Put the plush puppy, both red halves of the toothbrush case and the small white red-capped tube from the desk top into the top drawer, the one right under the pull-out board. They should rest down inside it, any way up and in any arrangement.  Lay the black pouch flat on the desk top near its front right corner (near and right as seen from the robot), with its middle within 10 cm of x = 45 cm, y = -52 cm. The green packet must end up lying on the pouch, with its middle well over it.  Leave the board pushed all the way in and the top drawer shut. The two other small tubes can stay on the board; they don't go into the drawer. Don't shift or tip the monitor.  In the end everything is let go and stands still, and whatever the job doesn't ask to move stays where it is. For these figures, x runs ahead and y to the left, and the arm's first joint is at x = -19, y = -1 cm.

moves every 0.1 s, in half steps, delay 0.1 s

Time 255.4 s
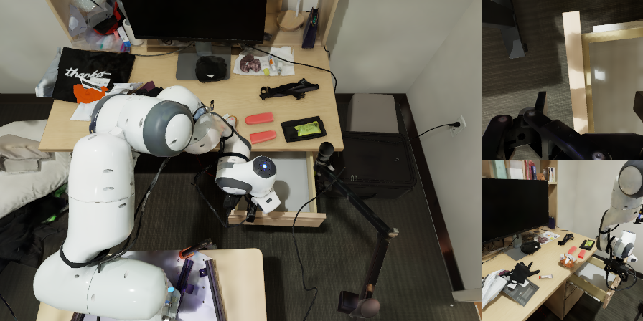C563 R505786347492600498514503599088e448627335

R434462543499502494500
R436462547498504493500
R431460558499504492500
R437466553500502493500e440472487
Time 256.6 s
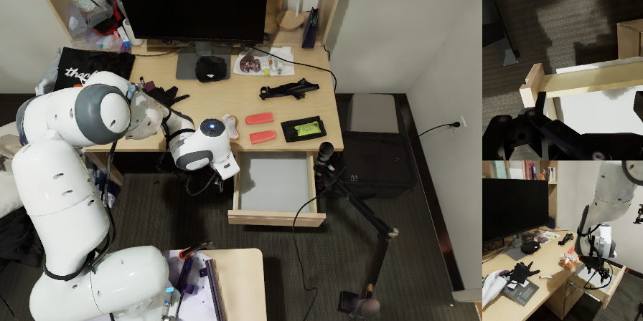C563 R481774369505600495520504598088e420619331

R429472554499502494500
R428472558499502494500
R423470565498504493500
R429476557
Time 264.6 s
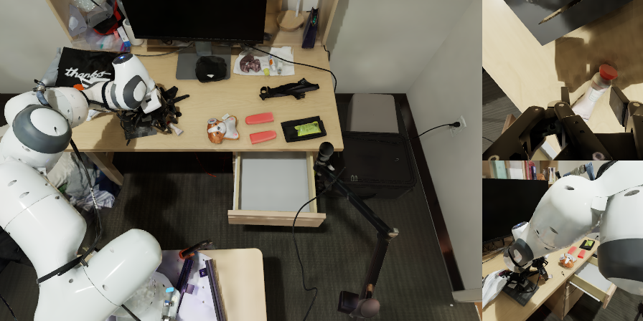C563 R429769423528595487537501593046e387647330

R501502506
hold
R498494499
R501494496
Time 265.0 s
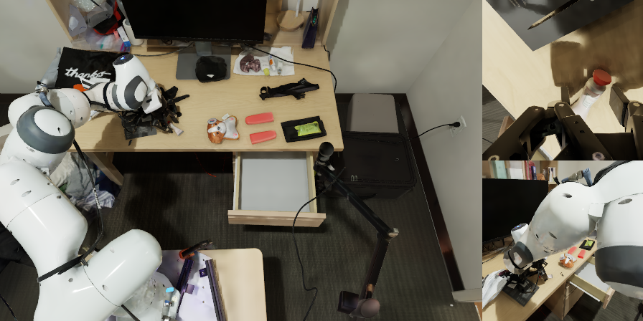C563 R430770424529595488538500593046e387649331

R501496496
R502496494
R502496494
R502496494
R502496494
R502496494
R502496494
R502496494
R501496496
R501494496
R500494497
R498496496
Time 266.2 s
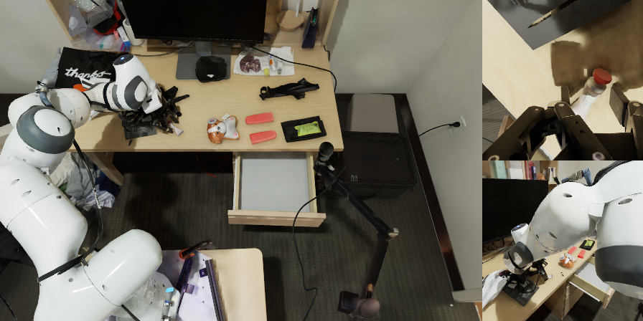C563 R430770424529595488538500593046e387649331

R497496498
hold
hold
hold
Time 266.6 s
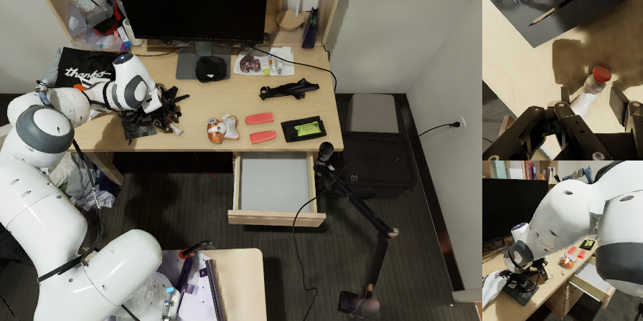C563 R430769424529595488538500593046e387648330

hold
hold
hold
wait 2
R502500501500500500460
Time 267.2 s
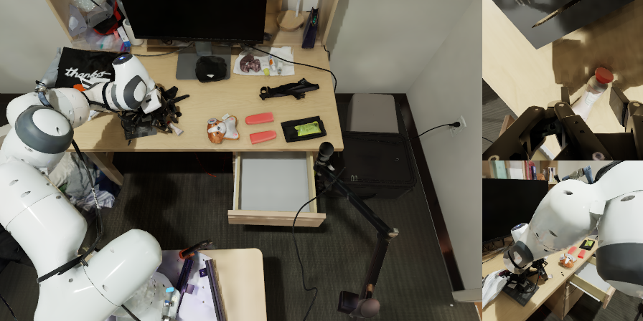C563 R430769423529595488538500593046e387648330

R502500501500500500460
R502500501500500500460
R502500501500500500467
R502500501500500500478
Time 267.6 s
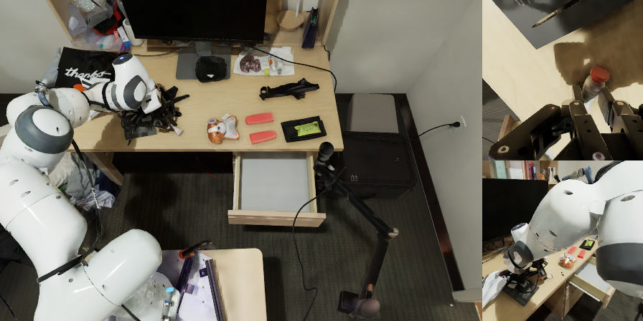C563 R430769423529595488538500593019e387648330

R502500501500500500484
R502500501500500500485
R502502501500500500485
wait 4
R501478498
R505454496
R520450480499494502490
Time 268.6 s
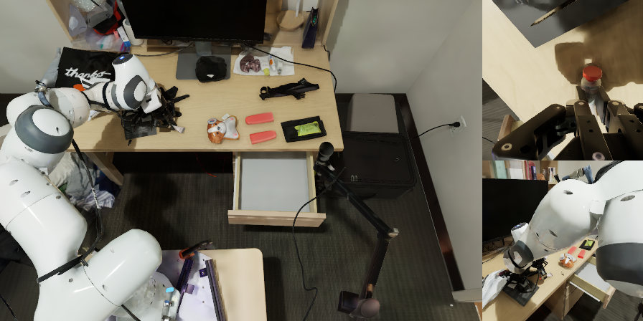C563 R430769424529595488538500593015e387648330

R532450459499490502490
R546466437498484503490
R556480427499482502490
R562490419502480501490
